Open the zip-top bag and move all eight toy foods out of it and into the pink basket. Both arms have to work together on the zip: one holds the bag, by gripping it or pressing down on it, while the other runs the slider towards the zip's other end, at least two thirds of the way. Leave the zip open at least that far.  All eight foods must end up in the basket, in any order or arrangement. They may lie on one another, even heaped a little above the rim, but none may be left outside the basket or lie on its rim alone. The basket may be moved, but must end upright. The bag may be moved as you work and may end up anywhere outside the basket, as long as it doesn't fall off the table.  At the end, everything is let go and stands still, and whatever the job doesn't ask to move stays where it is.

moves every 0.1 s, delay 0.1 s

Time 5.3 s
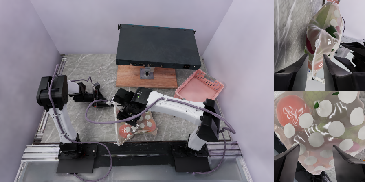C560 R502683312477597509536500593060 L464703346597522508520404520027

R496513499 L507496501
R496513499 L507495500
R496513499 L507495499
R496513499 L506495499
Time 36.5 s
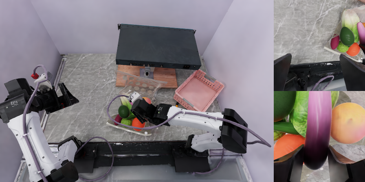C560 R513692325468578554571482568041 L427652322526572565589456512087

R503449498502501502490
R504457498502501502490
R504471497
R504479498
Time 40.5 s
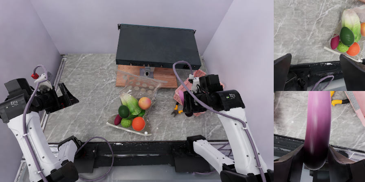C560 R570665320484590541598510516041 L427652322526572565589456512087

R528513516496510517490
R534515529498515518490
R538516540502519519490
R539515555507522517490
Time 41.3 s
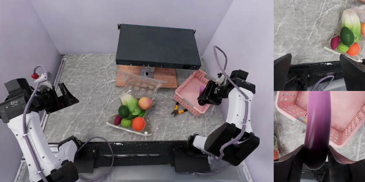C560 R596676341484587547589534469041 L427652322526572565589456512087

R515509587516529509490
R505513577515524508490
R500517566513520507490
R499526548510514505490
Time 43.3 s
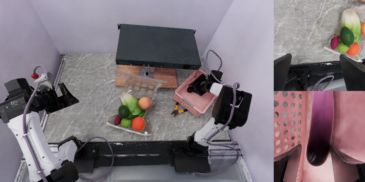C560 R600707379497576565569548446054 L427652322526572565589456512087

R497501499
R498500499
hold
hold
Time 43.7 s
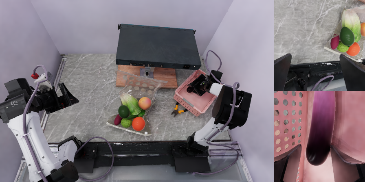C560 R600707379495576565569549447054 L427652322526572565589456512087

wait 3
R501490497
R501480494
R501464490
R502448488
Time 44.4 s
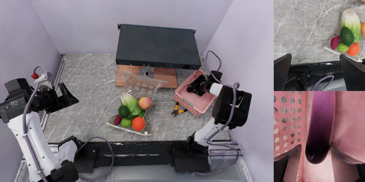C560 R599707378494577563569549446054 L427652322526572565589456512087

R504434488503500498500
R505430489503500498500
R509438474503502494500
R513449458502504491500
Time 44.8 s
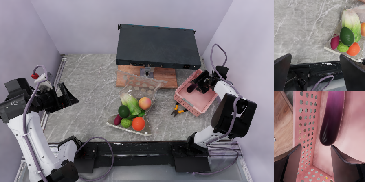C560 R598693376494575566569550448054 L427652322526572565589456512087

R505459437500500485500
R497467423498497480500
R478477422494487477512
R464483426490480477512
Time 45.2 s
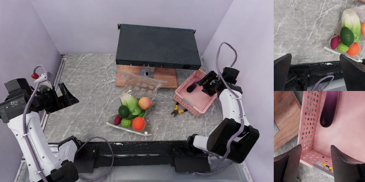C560 R598676360503571571575545452055 L427652322526572565589456512087

R452489438488473477515
R446496444486469478508
R449499451487470479511
R454497458490473479506
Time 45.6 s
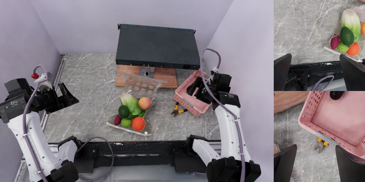C560 R580671343496574567593526476073 L427652322526572565589456512087

R460494467494476479508
R465490474498479479505
R467489479501481480508
R467490483503482481505
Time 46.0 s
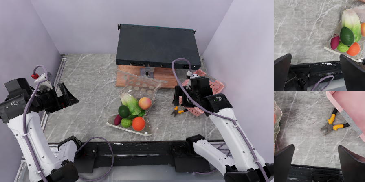C560 R562671332487580559599509510082 L427652322526572565589456512087

R462492487505482482505
R457494489507482482500
R448495490511480484500
R442495493514478486500
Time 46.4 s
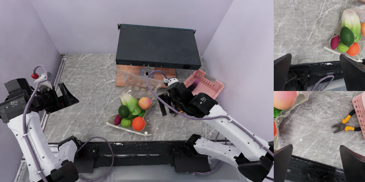C560 R547672326483582555593495536087 L427652322526572565589456512087

R435498496517478490500
R428498501519478494500
R423502504520479499500
R419503506521479503500
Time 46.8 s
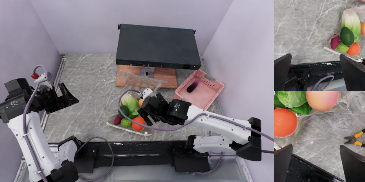C560 R524678319477581554574478564087 L427652322526572565589456512087

R423505509521482507500
R428508511520485509500
R443510513518490509500
R455511514516493508500
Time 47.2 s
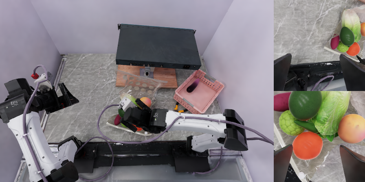C560 R502685318462573557559471576087 L427652322526572565589456512087

R467507515513496507500
R475503515511498506500
R484496513509500505500
R492493511507501504500
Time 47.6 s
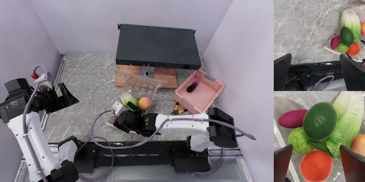C560 R492691319455567559555468578087 L427652322526572565589456512087

R497492509506502502500
R500493509506503501500
R502494508505503500500
R502494508505503500500
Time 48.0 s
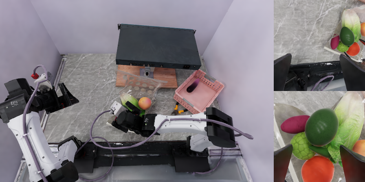C560 R490690320452564560555468577087 L427652322526572565589456512087

R503495507504503500500
R502497505503502500500
R501498503
hold
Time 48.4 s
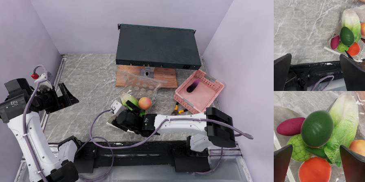C560 R491689322454562564556465575087 L427652322526572565589456512087

hold
hold
hold
R498507503502503499500
R496514508505506498500
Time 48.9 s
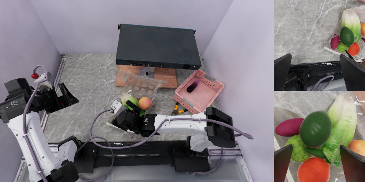C560 R491689322454561564557465574087 L427652322526572565589456512087

R493522513507508497500
R491525516508509498500
R488520520506507500500
R489519523504505500500
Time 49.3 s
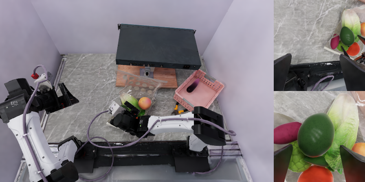C560 R489696326460558571560458568087 L427652322526572565589456512087

R490515523502503500500
R490513523
R495513517
R499513510498500497500
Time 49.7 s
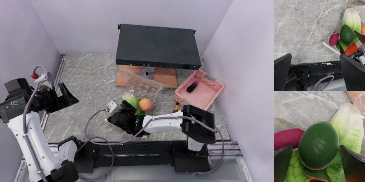C560 R485698330460554574563457565087 L427652322526572565589456512087

R502513504497499496460
R503513503497499495460
R504513503497499495460
R502513499496498495460
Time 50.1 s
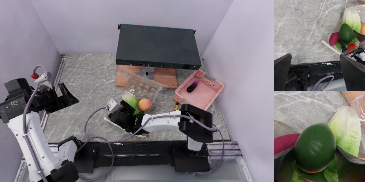C560 R484698333461552576565457563066 L427652322526572565589456512087

R502513499496498496460
R503512499496499496460
R504503497496499496490
R505494496496499496490
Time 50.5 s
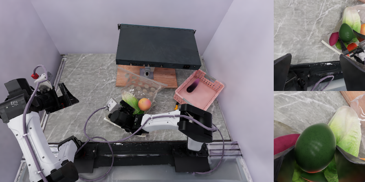C560 R484698333461552576564456563065 L427652322526572565589456512087

R506484494496499496490
R506473492497499497490
R506462491
R505452492
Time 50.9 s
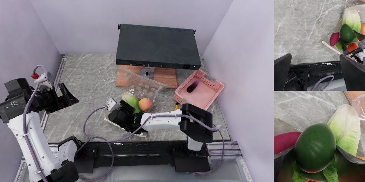C560 R486697332463557574561455565065 L427652322526572565589456512087

R502450494500500504490
R499452495500501506490
R498464495500501506490
R498473496500501505490
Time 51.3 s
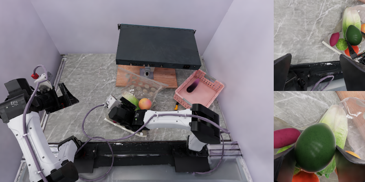C560 R487689332465559573559454566065 L427652322526572565589456512087

R497478496501501506490
R496478496501500507490
R494477497501500508490
R493477497501500508490
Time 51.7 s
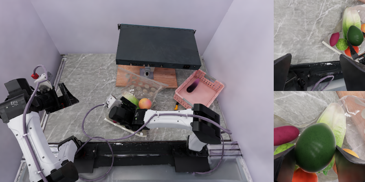C560 R489688331466560573559453566065 L427652322526572565589456512087

R493478497501500508490
R494483498501500506490
R496491499501501503490
hold
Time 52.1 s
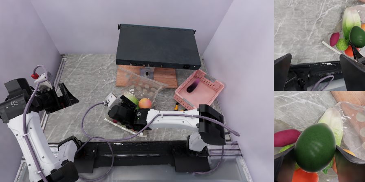C560 R487682331462557573562457566065 L427652322526572565589456512087

R500503501
R502504502
R502504502
R502504502
R502504502
R502504502
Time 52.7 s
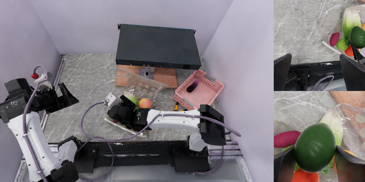C560 R486681330461556573562457565065 L427652322526572564589456512087

R501504501
R501504501
R501503501
hold
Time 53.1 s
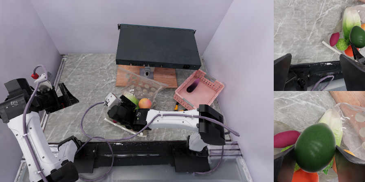C560 R487682331462556574562457565065 L427652322526572564589456512087

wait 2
R507491498499500502490
R513483496497501503490
R531472492494505506490
R547463488491509510490
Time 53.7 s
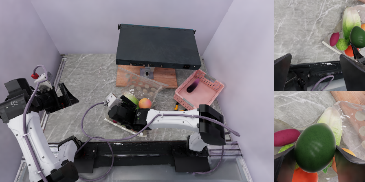C560 R488682330464557573562456565065 L427652322526572564589456512087

R564460488488515513490
R578468489485519513490
R587483492482523510490
R590493493480525509490
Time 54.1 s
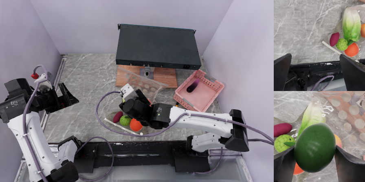C560 R504665329465556575577472557065 L427652322526572564589456512087

R589499495479527509490
R587502497479528510490
R582505499480528512490
R576506500481526514490
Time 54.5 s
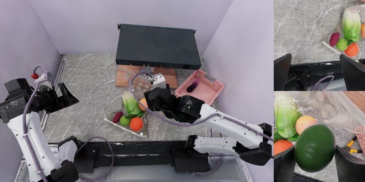C560 R531659331480563575594489534065 L427652322526572564589456512087

R564507500483523516490
R554509501485518516490
R542512501487513517490
R535514504489510517490
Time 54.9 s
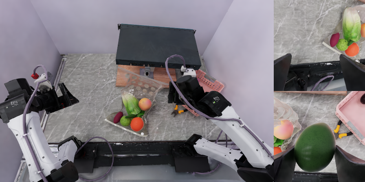C560 R555657335494569572600507502065 L427652322526572564589456512087

R530515506492507517490
R527514509494505517490
R526514515499503518490
R526514522503501519490
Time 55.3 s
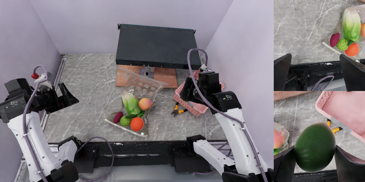C560 R571660338499574567596520479065 L427652322526572564589456512087

R529521532507498520490
R531526539511495519490
R525530543516490517490
R518529544521485513490
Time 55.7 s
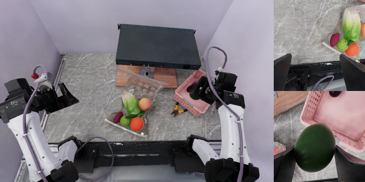C560 R586669344496573568587535467065 L427652322526572564589456512087

R506525540522483509490
R501517537522483506490
R495516532519485503490
R492519527515488502490
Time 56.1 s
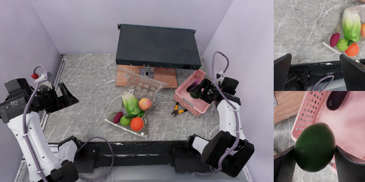C560 R591680352486567573585546474065 L427652322526572564589456512087

R490523523512491501490
R489525521510493501490
R488525520509494501490
R488525519508494501490
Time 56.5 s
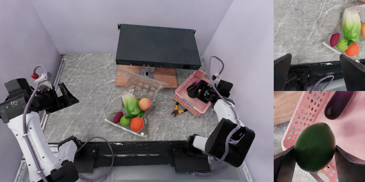C560 R591691359481562576586548482065 L427652322526572564589456512087

R490523518508496501490
R492522518508496500490
R492516515507497500490
R493510512507497501490
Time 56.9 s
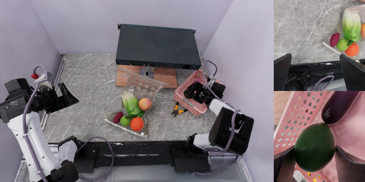C560 R589700362480561576586549484065 L427652322526572564589456512087

R494502509507497501490
R495498506506498501490
R494498503505497501524
R494497502504497501524
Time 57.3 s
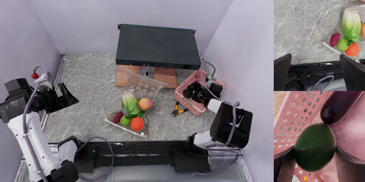C560 R589703365480560578586548485065 L427652322526572564589456512088

R494498501504497501523
R493499499503497502500
R492500498502497502500
R492500498501497502500
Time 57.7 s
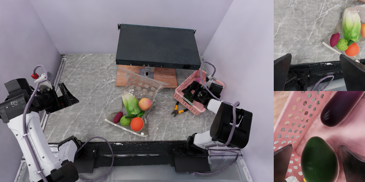C560 R590703366481558579587548486088 L427652322526572564589456512088

R494499499501497502500
R496498500
R498499499
hold
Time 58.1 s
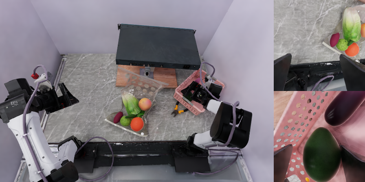C560 R588703366478556579586549489088 L427652322526572564589456512088

hold
hold
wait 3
R502494497
R502486494
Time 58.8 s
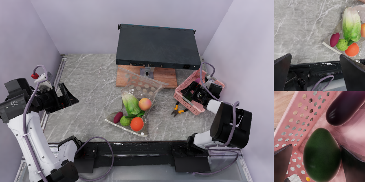C560 R587702366477556579586550490088 L427652322526572564589456512088

R503474490
R504462488
R507455487
R507453487
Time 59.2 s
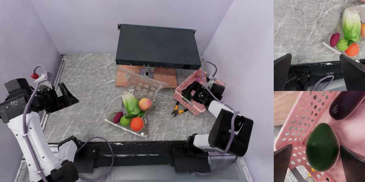C560 R587696362477556579586551489088 L427652322526572564589456512088

R502451483499500498500
R496450478498500497500
R481443471496500495500
R471438465495500492500
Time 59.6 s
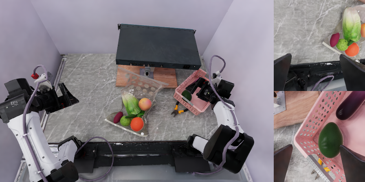C560 R588681358478554581586549490088 L427652322526572564589456512088

R458444462492499489500
R452454459489498488500
R455473461486499486500
R461486465484500485500
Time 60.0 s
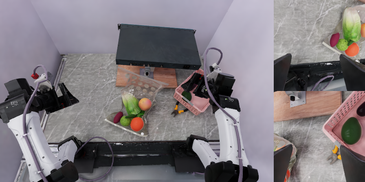C560 R575662351477554581591541498088 L427652322526572564589456512088

R467496471486501482500
R471499476489501480500
R472503481492500478500
R471503485495498476500
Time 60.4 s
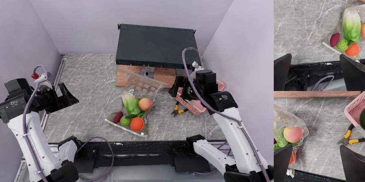C560 R554658340475568569596527509088 L427652322526572564589456512088

R464506488498496474500
R458508490501493472500
R450514493505490470500
R447517495508488469500
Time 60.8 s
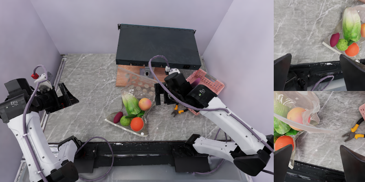C560 R537663333480578560597505525088 L427652322526572564589456512088

R443519499512488470500
R440518502515487472500
R441517506517489476500
R441515508519489479500
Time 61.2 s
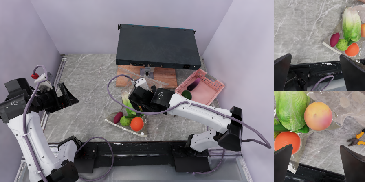C560 R516674328491580559586477545088 L427652322526572564589456512088

R448512513519492484500
R454509515519494487500
R469506518517497491500
R480503520515499493500
